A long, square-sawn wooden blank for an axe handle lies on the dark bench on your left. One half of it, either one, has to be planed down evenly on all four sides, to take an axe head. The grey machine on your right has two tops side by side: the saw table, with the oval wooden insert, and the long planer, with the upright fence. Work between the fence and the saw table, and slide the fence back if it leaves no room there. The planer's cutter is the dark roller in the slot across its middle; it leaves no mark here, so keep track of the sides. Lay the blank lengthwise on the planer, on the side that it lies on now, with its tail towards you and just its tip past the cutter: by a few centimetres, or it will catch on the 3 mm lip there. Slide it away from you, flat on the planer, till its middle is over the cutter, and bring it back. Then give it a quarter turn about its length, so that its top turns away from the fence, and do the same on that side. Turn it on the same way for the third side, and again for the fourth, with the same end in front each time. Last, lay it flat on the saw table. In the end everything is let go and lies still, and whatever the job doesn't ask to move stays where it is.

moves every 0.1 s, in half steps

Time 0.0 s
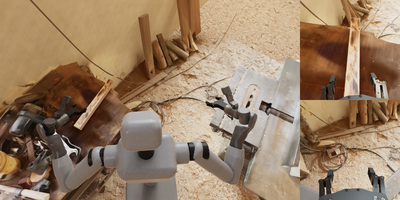C560 R595748394464558573591503542072e600749280 L381749385526558577594502466073e386752272

R500494498500498498500 L503508508
R499486494499496496500 L506518515498504502500
R501482492499494496500 L509524519496506503500e486482498
R499482492501494496500e524462481 L509522519e481478495
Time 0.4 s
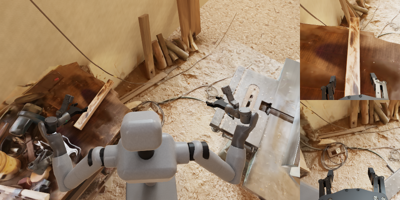C560 R595745394463559572589501545072e602746280 L382752388527559576593503464073e385751273

R501484494501496494500e525456476 L508526517496504503500
R505492491497496492500 L510528517496504501500
R501492494497496494500 L508518515
R501488494499496496500 L508516515498504500500e488486504
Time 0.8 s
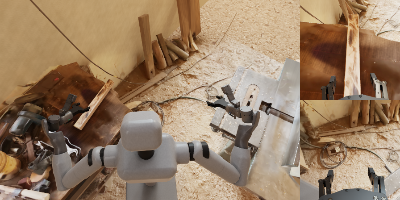C560 R595743392463560570588498548072e605740277 L383756391529560574593502462073e383749273

R501484494501496496500e516464484 L508518517498504502500e484484504
R501482494501496494500e519456479 L506526517496504503500
R503490492497496492500 L510526517496504503500
R499488492499494494500 L509522519498504502500
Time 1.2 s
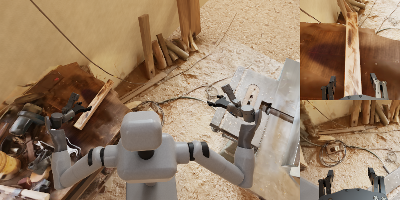C560 R595740391462561569586495551072e608734274 L385760395530562573592503460073e381747275

R499486494501496496500 L508520517498504502500
R501488496499496496500e510468486 L506518515
R499492496e512464486 L503510510
R505498495 L503508510498502500500e491490505
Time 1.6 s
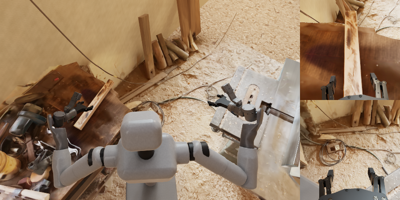C560 R595737390462562569585494553072e610730273 L386763397530563572591503458073e380747277

R503494495500498498500 L504510512e489488506
R501490496 L504514512498504502500
R502492498501498496500e507476491 L505514509
R502492498e507472489 L505510509
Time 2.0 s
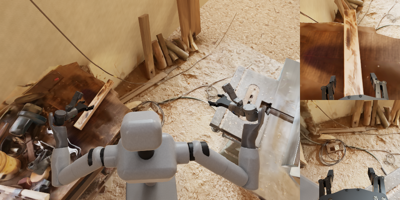C560 R595736390462562569584492554072e610727272 L387765399531564570590504457073e378745278

R501496496 L505508507
R499496496499498496500 L503508508498502500500
R498494498 L503508508
R498494498 L503506508
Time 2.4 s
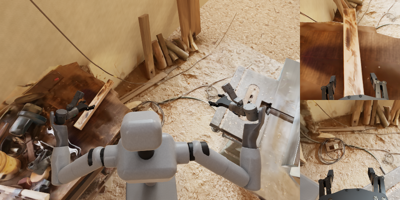C560 R595735389462563568583491555072e611725271 L387767400531565570590504456073e378745279

R500496498500498498500e505478493 L503506506500502502500
R500496498e505474491 L503506506
R502498498 L503506506
R502496498500498498500 L503506506
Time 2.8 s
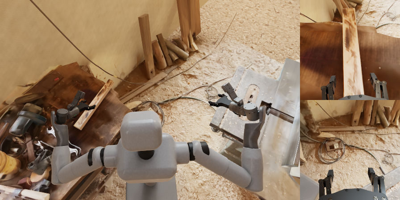C560 R595734389462563568583490555072e612722270 L388768401531565569589504455073e378745280

R500496498 L501506506
R502496498 L501506506500502500500e493488505
R502496498500498498500 L503506506e491488505
R502494498e503482495 L501510504
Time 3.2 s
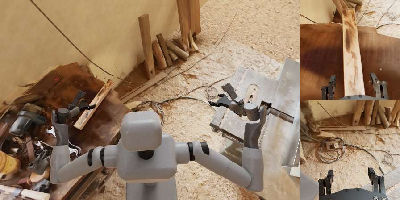C560 R594733388462563567582489557072e612721270 L388769403532565569589504455073e377743281

R502494500e503480494 L503510504498502500500
L503506504
hold
hold
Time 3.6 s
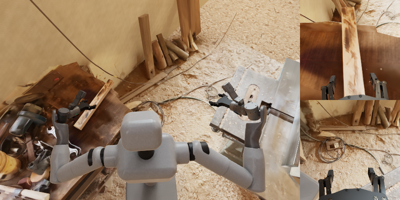C560 R595732388462564567582489557072e612719270 L389770403532565568589504454073e376743281

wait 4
L500510500
L500520500
L498528500
L498528498
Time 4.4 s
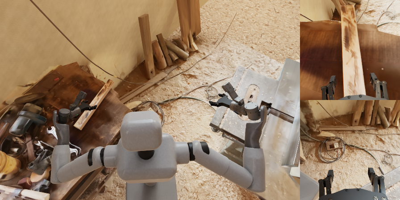C560 R595732388462564567582489557072e612719270 L389773404533565569589504454073e377744281

L500524498
L500522498
L500518498
L499516496
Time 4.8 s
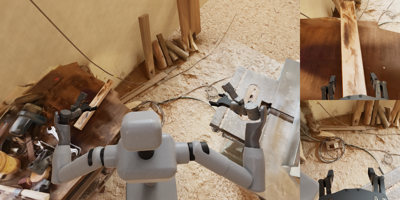C560 R595732388462564567582489557072e612719270 L389776404533565569589504454073e378745280

L499516496500500498500
L500516498
L500516498
L500514498
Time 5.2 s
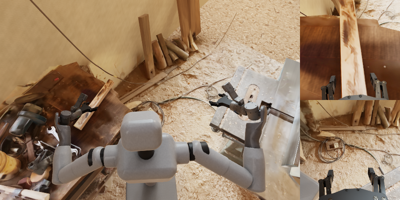C560 R595732388462564567582489557072e612719270 L389779403533565569589504454073e378745280

L498512498
L500512498
L500512498
L500512498
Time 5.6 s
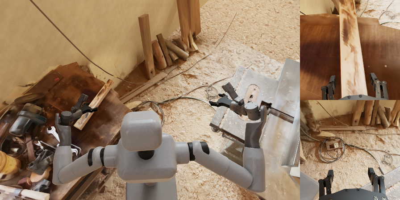C560 R595732388462564567582489557072e612719270 L389780404533565569589504454073e378746280

L500512498
L500512498
L500512498
L498512498
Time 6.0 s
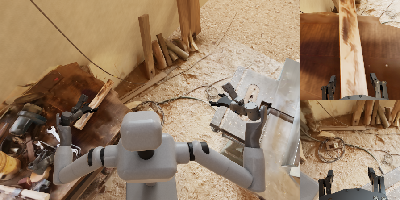C560 R595732388462564567582489557072e612719270 L389782404533565569589504454073e379746280

L500512498500500498500
L500512498
L500508498
L500504498
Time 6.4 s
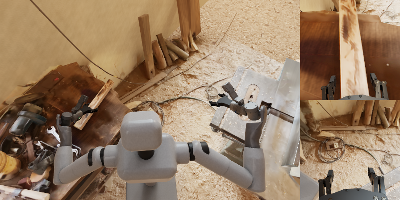C560 R595732388462564567582489557072e612719270 L388783404534564569589503454073e379747280

L500504498
L500504498
L502504498
L502504498
L502504498
L500502498
L500502498
L500502498
L500502498
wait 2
L500502498500500500460
L500502498500500500460
L500502498500500500460
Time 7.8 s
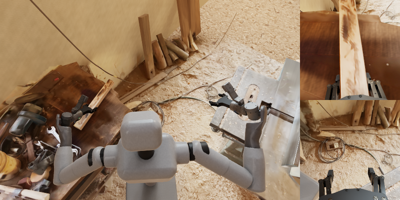C560 R595732388462564567582489557072e612719270 L388783403534564569589503454050e379747279

L500502500500500500460
L500502500500500500460
L500502500500500500460
L500490500
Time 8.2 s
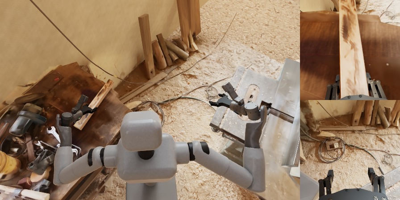C560 R595732388462564567582489557072e612719270 L388783403534564569589503454050e379747279

L500478500
L500468500
L501458506
L501450510506500501490
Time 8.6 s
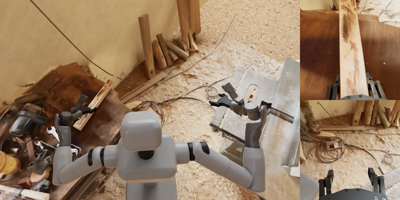C560 R595732388462564567582489557072e612719270 L389781402534566567589501454050e378746279

L499448510506500501490
L499458510506502501490
L499458510506502503490
L501452510506502501490
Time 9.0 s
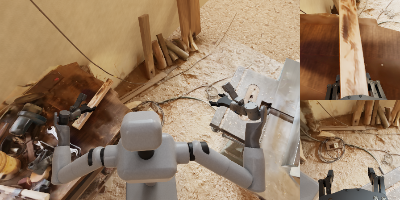C560 R595732388462564567582489557072e612719270 L389776402534566567589501454050e378744280

L502446512506502501490
L500446512506500501490
L500446512508500503490
L499446510508502503490
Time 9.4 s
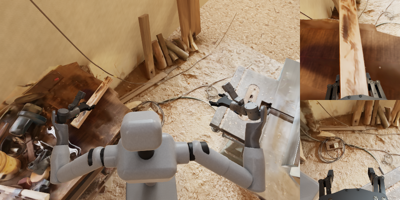C560 R595732388462564567582489557072e612719270 L388771402533566567589501455050e376743281

L501458510506502501490
L499470510506502501490
L501478510506502501490
L499478508506502501490
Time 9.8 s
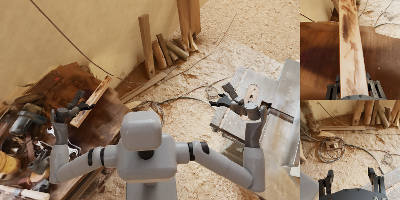C560 R595732388462564567582489557072e612719270 L389768402534566567589501454050e376742281

L499480508506500501490
L499480508506500501490
L501484508
L501490504
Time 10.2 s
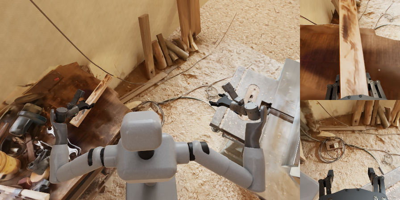C560 R595732388462564567582489557072e612719270 L389766403534565569589502454050e376742281

L500494502
hold
hold
hold
L504500501e500500502
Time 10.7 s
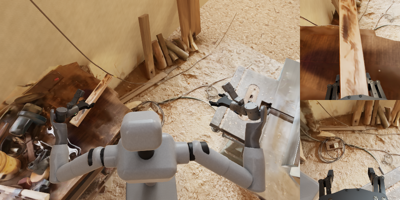C560 R595732388462564567582489557072e612719270 L389766403533564569589503454050e376743282

L513502506500502498490e501504506
L530506512501504494490e504510514
L545506520503506492490e507516519
L562506528505510489490e510520527
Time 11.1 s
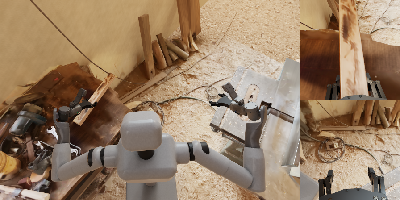C560 R595732388462564567582489557072e612719270 L395766406538562569587500452050e377745284

L579502534504512487490e511524537
L594498538506514485490e514526544
L611492541506516485490e515526552
L625486543508520485490e516524560
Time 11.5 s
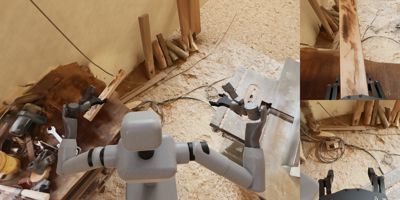C560 R595732388462564567582489557072e612719270 L411766413548556568583495445050e379749291

L639476541508524487490e519520568
L653470538509526489490e521516576
L664460532511528488490e523510582
L673456523511532490490e526504587
